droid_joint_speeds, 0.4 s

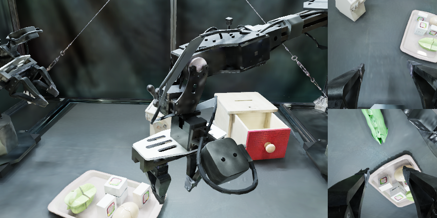R joints 28 27 -15 -1 75 -97, -226 -31 112, -1 5 -100, -59 81 4, 49. L joints -6 -77 68 12 50 -16, 16 291 182, 6 -76 -65, -100 -9 1, 69. Camera -583 -35 416, 92 6 -40, 7 -100 0

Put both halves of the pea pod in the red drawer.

[0.10, 0.00, 0.05, 0.03, 0.04, -0.47, 0.27, 0.00, 0.00, 0.00, 0.00, 0.00, 0.00, 0.00]
